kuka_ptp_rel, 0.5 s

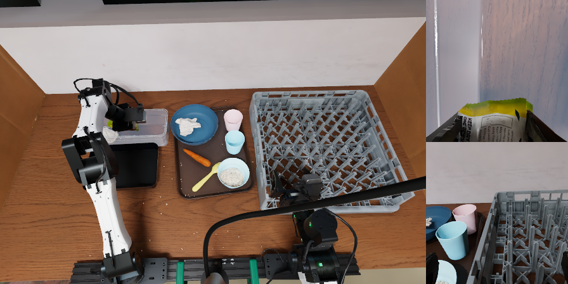R joints 5 1 2 -5 -2 4, 243 -232 200, 99 9 -8, 9 -99 -7, 91. L joints 13 148 134 -66 19 100, 536 322 62, 24 -27 -93, -97 -5 -23, 42. Camera -13 2 849, 50 -1 -87, -3 -100 -1

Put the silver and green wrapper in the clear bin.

L: PTP_REL {A1 0.05, A2 0.06, A3 0.03, A4 -0.11, A5 0.09, A6 0.06}
L: GRIP(59.2)
